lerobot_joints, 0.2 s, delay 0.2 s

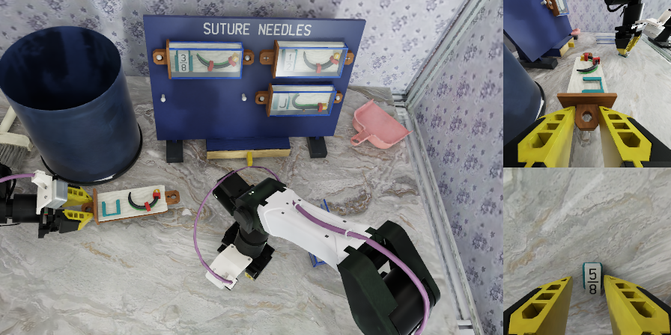R joints 38 112 76 -57 -12 -104, 248 -72 24, -17 12 -98, 63 78 -1, 39. L joints 15 122 72 -55 69 106, 359 247 56, 17 -92 -35, -98 -18 1, 28. Camera -1 2 841, 51 -11 -85, -4 -99 11
{"right_j1.pos": 37.7, "right_j2.pos": 112.1, "right_j3.pos": 75.7, "right_j4.pos": -56.9, "right_j5.pos": -11.7, "right_j6.pos": -104.3, "right_grip.pos": 42, "left_j1.pos": 14.7, "left_j2.pos": 122.4, "left_j3.pos": 71.7, "left_j4.pos": -54.8, "left_j5.pos": 69.4, "left_j6.pos": 106.1, "left_grip.pos": 30}

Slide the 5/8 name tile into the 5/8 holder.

{"right_j1.pos": 37.6, "right_j2.pos": 112.4, "right_j3.pos": 75.7, "right_j4.pos": -55.6, "right_j5.pos": -11.7, "right_j6.pos": -104.7, "right_grip.pos": 43, "left_j1.pos": 14.7, "left_j2.pos": 122.4, "left_j3.pos": 71.7, "left_j4.pos": -54.9, "left_j5.pos": 69.4, "left_j6.pos": 106.1, "left_grip.pos": 15}
